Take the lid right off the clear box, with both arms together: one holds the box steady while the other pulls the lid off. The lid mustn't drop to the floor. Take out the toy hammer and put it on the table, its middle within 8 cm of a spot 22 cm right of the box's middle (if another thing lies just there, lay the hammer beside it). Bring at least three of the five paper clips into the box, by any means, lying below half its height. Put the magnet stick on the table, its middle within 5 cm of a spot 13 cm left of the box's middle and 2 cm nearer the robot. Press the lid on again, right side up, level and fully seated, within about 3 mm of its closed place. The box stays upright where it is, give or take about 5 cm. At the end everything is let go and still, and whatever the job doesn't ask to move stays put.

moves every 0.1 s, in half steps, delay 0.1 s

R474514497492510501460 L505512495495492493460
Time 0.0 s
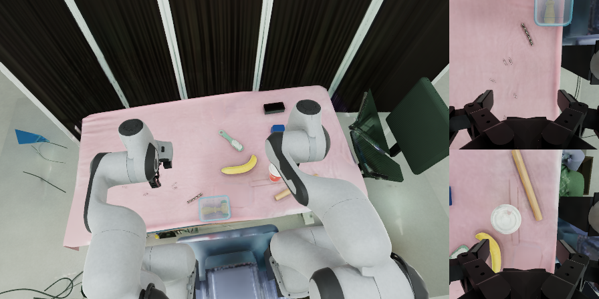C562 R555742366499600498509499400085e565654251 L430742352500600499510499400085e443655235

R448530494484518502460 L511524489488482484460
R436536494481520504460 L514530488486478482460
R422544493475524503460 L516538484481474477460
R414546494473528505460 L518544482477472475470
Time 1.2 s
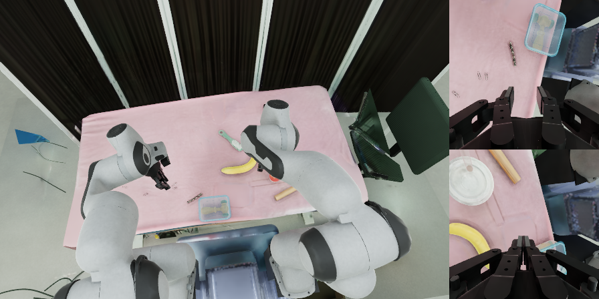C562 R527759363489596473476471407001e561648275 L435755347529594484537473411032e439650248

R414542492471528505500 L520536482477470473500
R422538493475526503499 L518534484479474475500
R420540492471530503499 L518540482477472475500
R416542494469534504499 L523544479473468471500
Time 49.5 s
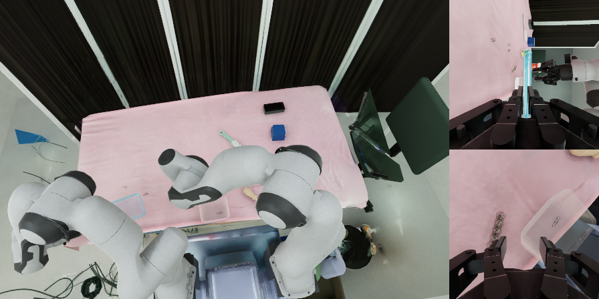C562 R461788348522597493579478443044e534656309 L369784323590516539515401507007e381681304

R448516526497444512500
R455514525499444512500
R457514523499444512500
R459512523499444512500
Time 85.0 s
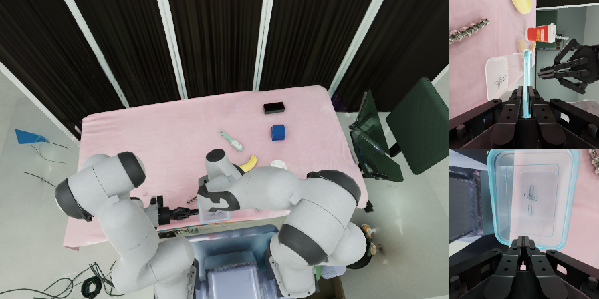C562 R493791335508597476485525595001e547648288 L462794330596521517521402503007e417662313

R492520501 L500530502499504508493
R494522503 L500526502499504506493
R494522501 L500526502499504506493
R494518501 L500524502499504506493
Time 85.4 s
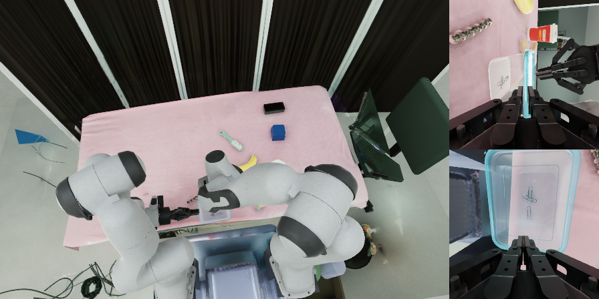C562 R492793336508597476485525595001e547649292 L462795330596522517522402503007e417663313

R494512501 L500524502499502506493
R494508499 L500518500
R494508499 L500510500
R494506499 L500510500
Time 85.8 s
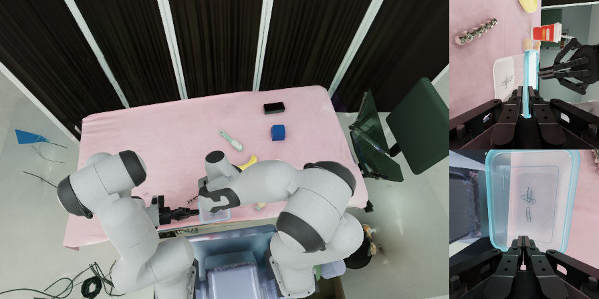C562 R492794336508597475485526595001e547649293 L462797330596523516523403503007e416663314

R494506499 L500510500
R496506500 L500510500
R496506500 L500510500
R496506500 L500510500
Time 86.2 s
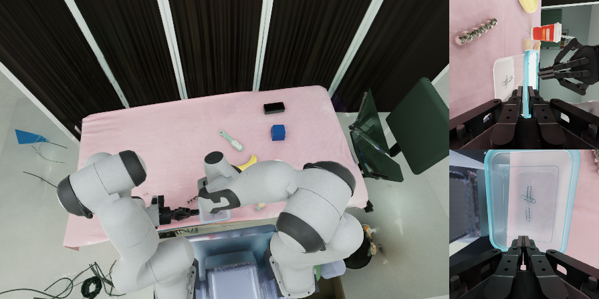C562 R492794336509597476485525596001e547649293 L462797330596523516523403503007e416663314

R496506500 L500508500
R496506500 L500508500
R496506500 L500508500
R496506500 L500508500
R496506500 L500508500
R496506500 L500508500
R496506500 L500508500502502502525
R496506500 L500508500502502502525
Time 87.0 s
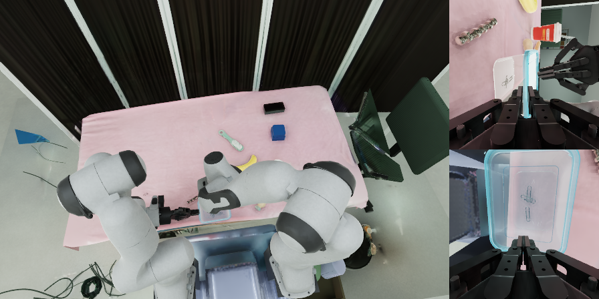C562 R492794336509597476485525596001e547649293 L462797330596523516523403503008e417663315

R496506500 L500508500502502502524
R496506500 L502502500500500498515
R496508500 L504494500500500496506
R498508498 L502490502
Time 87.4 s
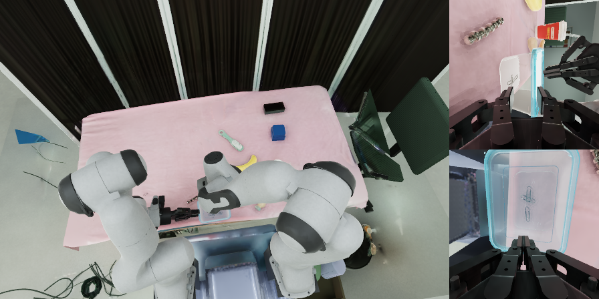C562 R492794336509597477485524596001e547649293 L462800330596526515526403503032e417664316

R498508498 L502486504
R498508498 L502486504
R498508498 L502486504
R498508498 L500488502
R498508498 L500490502
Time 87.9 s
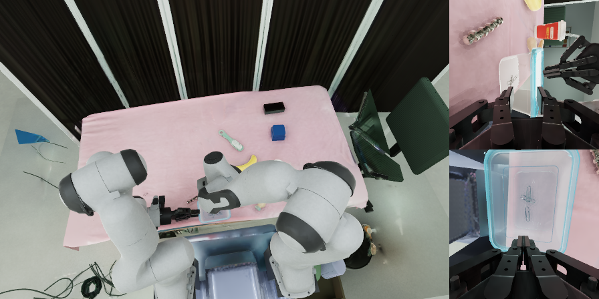C562 R492794336509597477485524596001e547649293 L462799330596525515525403503032e416664316

R498508498 L498492502
R498508498 L472482497
R498508498 L447474492
R488474503502496502527 L417448486
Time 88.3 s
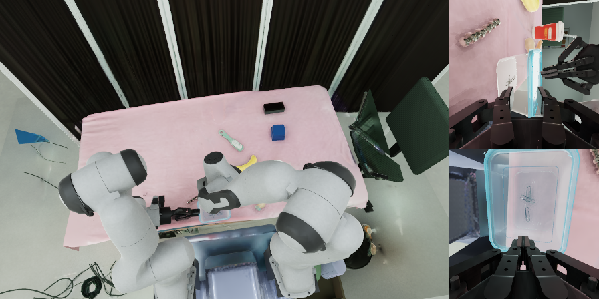C562 R492794336509597477485524596001e547649293 L461798330596524515524403502032e416663314

R477442509502492504527 L397428482
R455440519505484505524 L397420484498498500540
R443442525505476507516 L403422486498498502540
R435454524507472505506 L415428488496500502540
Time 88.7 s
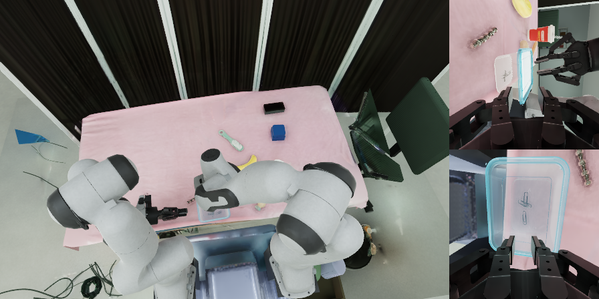C562 R486789340506598480480521596029e546649293 L446789329596523517523403501045e414659305

R435474524508470503500 L417440490496502502540
R431490524506470503500 L414452492494502501531
R428504526502472504500 L410462495494504501522
R424520527502474504500 L406470495494504499513
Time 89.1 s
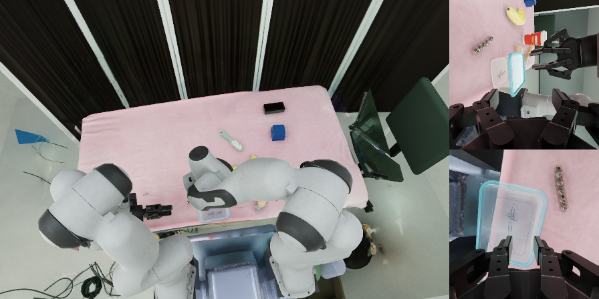C562 R476786344507599487465514592029e546650297 L433780329595524518524403500081e414655296

R422532527501476506500 L402476496494504499500
R422542527501478506500 L402480496494504499500
R424546527500480504500 L400484496492504499500
R428548530500482504500 L398488496492504499500
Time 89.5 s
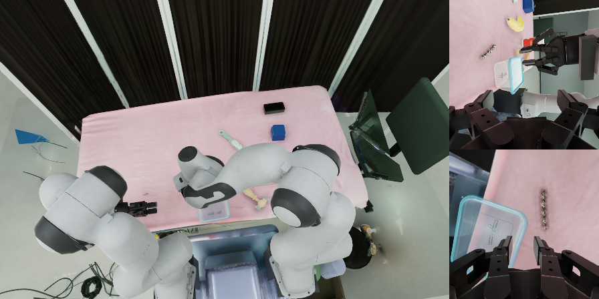C562 R465790349505599491453510588029e543654311 L420775330595524519525403500085e411656295

R432546530502482502500 L404492494492506497500
R449536524502486502500 L426498493492506497500
R470522516500492500500 L437500490490506497500
R487510510 L445502489490506497500
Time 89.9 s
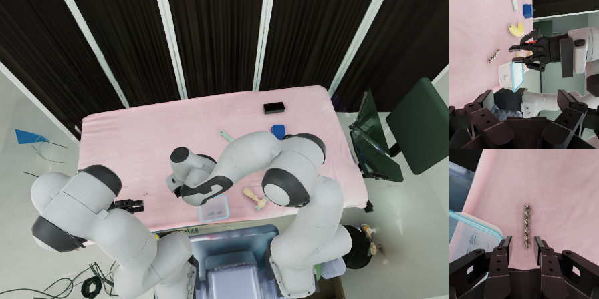C562 R457795351503600492446509584029e540659321 L409773331595525519525403499085e408657296

R497502510 L449500490490504497500
R503498508 L453500490492504497500
R505498507 L459502489492504499500
R505498505 L465502488492504499500
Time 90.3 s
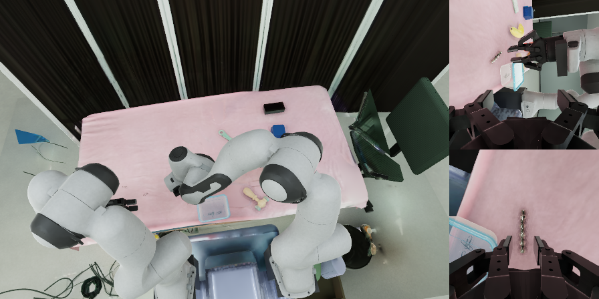C562 R455796352503600491446509584029e539661323 L402772332595524518525403500085e405659298

R508496503 L469502488492504499500
R508496503 L471502488492504497500
R508494501 L471502488492504497500
R508494501 L471504486492504497500
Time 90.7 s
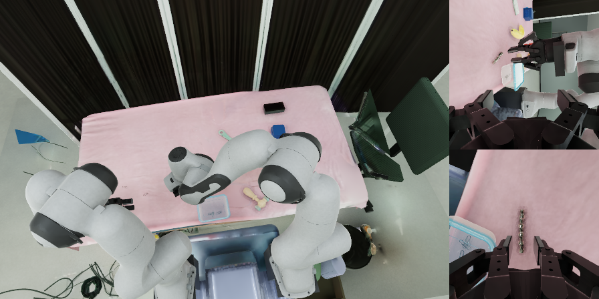C562 R455797353504600492446509584029e539661323 L399771332595524518525403500085e404660299

R506494501 L477506487492504499500
R506496501 L482506486492504499500
R504496500 L488506486492504499500
L490504487492504499500
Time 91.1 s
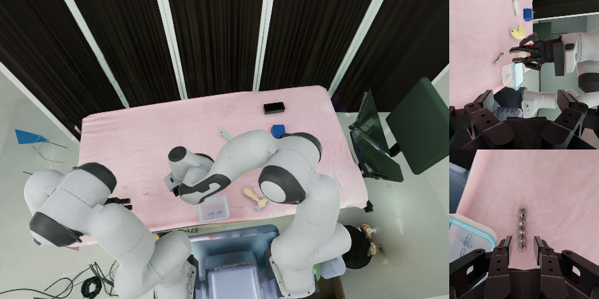C562 R456796353504600492446509584029e539661323 L397771332595524518525403500085e403661300

L490504487492504499500
L492506487492504499500
L491506489494504499500
L495504493
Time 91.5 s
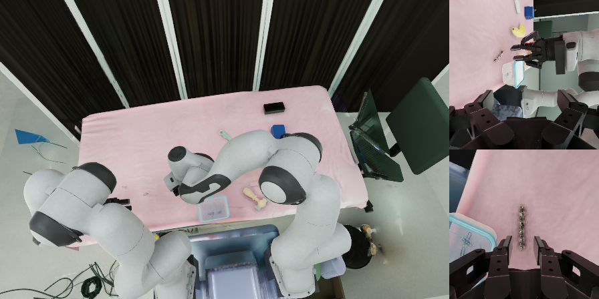C562 R456796353505600492446509584029e539660322 L397771331596525516525403502085e403661300

L497502496
hold
hold
hold
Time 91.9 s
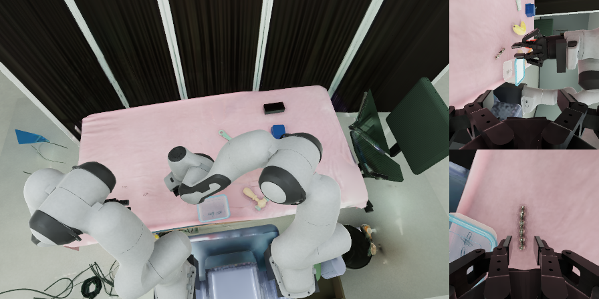C562 R456796353505600492446509583029e539660322 L396772330596524515524403503085e402662301

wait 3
R486518484498502500500
R475532473
R473536471496504498500
R473548477
R475552489
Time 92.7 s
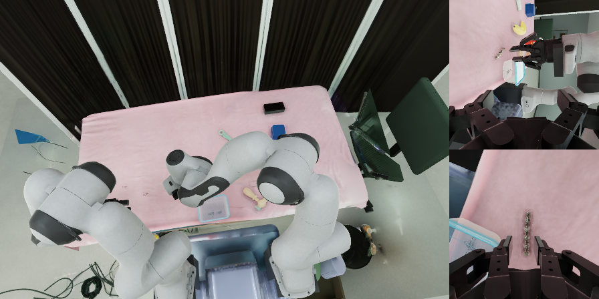C562 R455798348507599492445511583029e537661323 L396772330596524515524403503085e402662301

R476552499
R475548503500506504500
R477544505500504504500
R477540505500504504500
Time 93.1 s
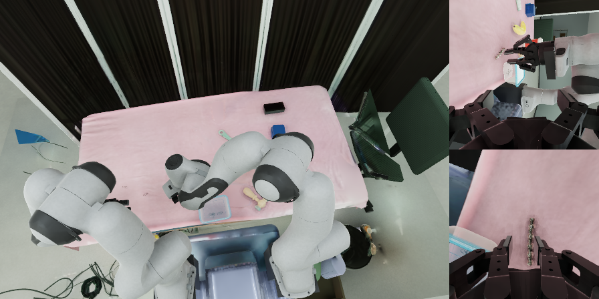C562 R455803348508599491445511583029e535664325 L396772330596524515524403503085e402662301

R477534505500504504500
R477532505500504504500
R477530505500506504500
R479528506500506504500
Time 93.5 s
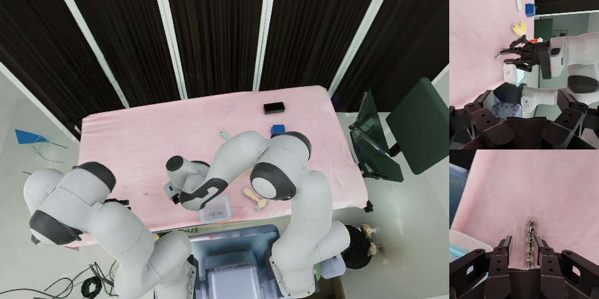C562 R455806348508599491445512583029e534665327 L396771331596524515524403503085e402662301

R479526506500504504500
R479526506500504504500
R479526506500504504500
R479524506500504504500
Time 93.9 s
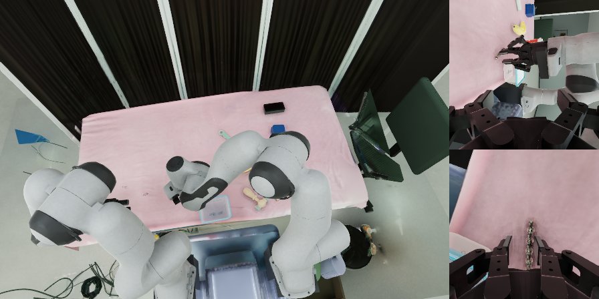C562 R455807348508599491445512583029e533666327 L396771331596524515524403503085e402662301

R479522506500504504500
R479522506500504504471
R479522506500504504471
R479522504500504504475
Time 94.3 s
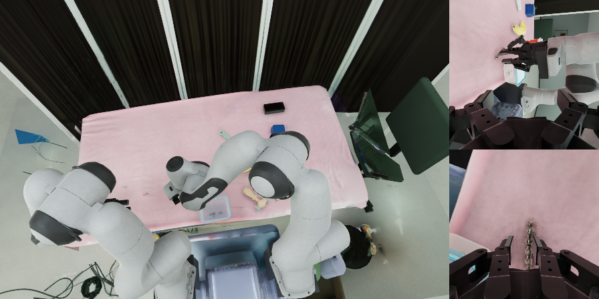C562 R454807348507599492445511583016e533666328 L396771331596524515524403503085e402662301

R486524502500504504484
R492522499498504502494
R499522494
R501520490
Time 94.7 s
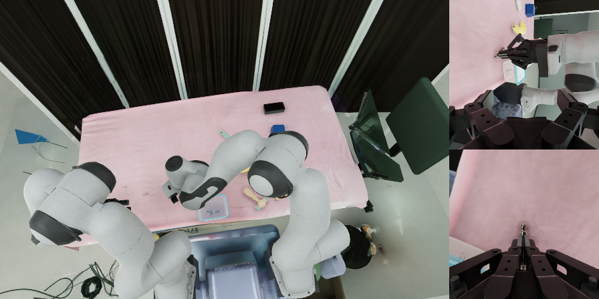C562 R452807350505600493447509584001e533667329 L396771330596524515524403503085e402662301

R504520486
R504520486
R504520486
R504520486
R504520486
R504520486
R504520486
R504520486
R504520486
R504520486
R504520486
R504520486
R504520486
R504520486
R504520486
R504520486
R504520486
R504520486
R494484487496500500525
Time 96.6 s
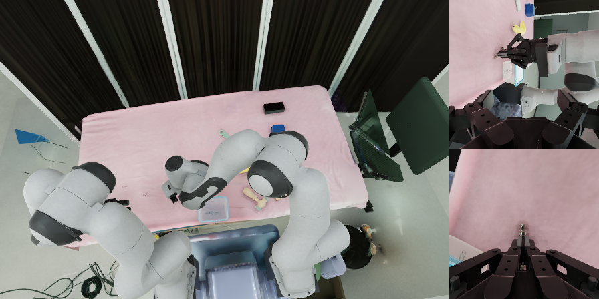C562 R452807350505600493447509584001e532667329 L396771330596524515524403503085e402662301

R483450488496500500525
R483450488496500500522
R489454489496500498513
R503464492
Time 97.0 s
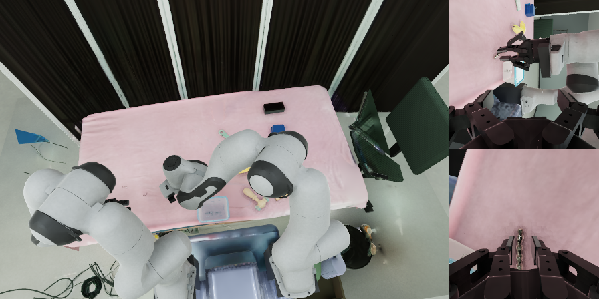C562 R448805349504600493446508584026e532667329 L396771330596524515524403503085e402662301

R511470493
R513472494
R513472494
R511474495
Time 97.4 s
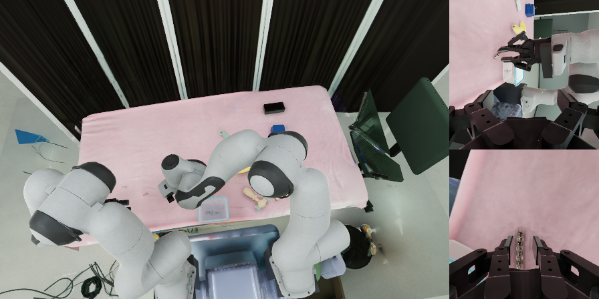C562 R448804349505600491447510584026e533666328 L396771330596524515524403503085e402662301

R508480499
R506488499
R506496497
R506502497
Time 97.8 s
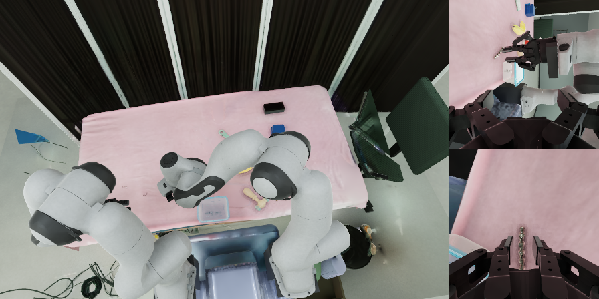C562 R449800349506599491447510584026e534665327 L396771330596524515524403503085e402662301

R504506497
R502506498
hold
hold
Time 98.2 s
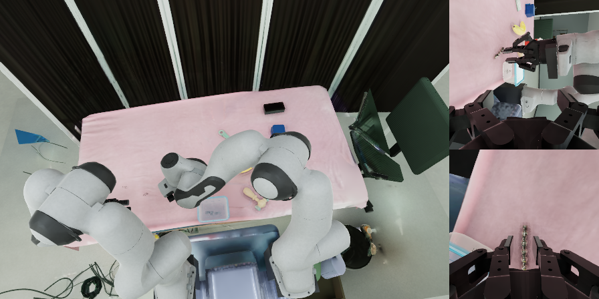C562 R450801348506599491447511584026e534665326 L396771330596524515524403503085e402662301

R496502502
R496500502
R496500502
R496500502
R496500502
R496502502
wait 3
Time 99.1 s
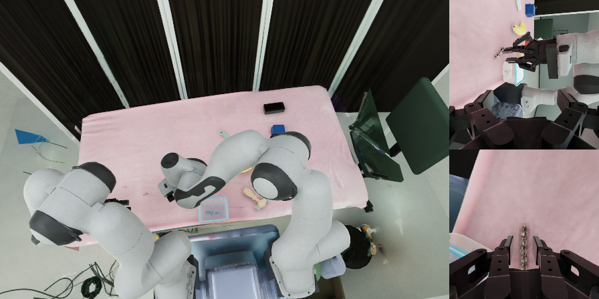C562 R450801348506599491447510584026e534665326 L396771330596524515524403503085e402662301

hold
R502510500502514502500
R504518500504528502500
R508526501508540503500
R512532499508546503500
R508532497508534501500
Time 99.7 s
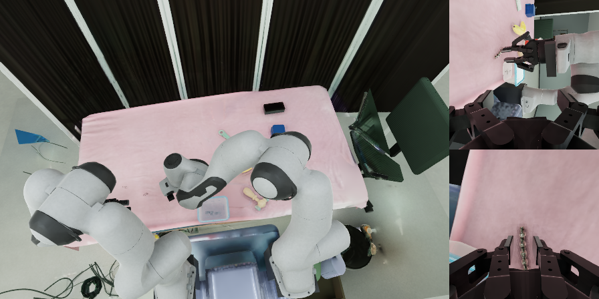C562 R450804349502600492460508591026e534665326 L396771330596524515524403503085e402662301

R504528497506522499500
R502524498506510499500
R498518500504506498500
R498520502
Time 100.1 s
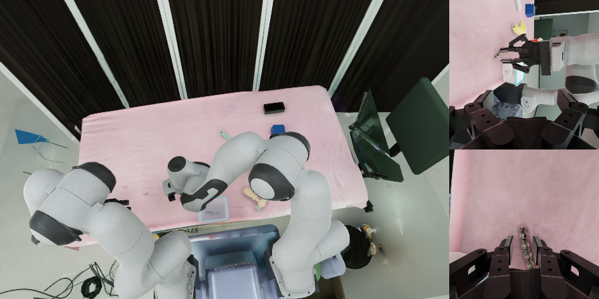C562 R451806348501600493468507594026e533665326 L396771330596524515524403503085e402662301

R498522502
R496522502
R496522500
R494522499
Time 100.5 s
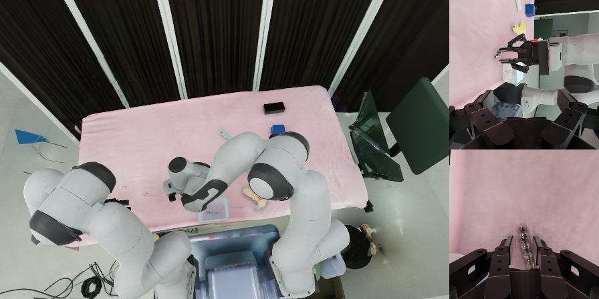C562 R451807348501600493468507595026e532666327 L396771330596524515524403503085e402662301

R494520501
R494518501
R494514503
R494512503504502498474
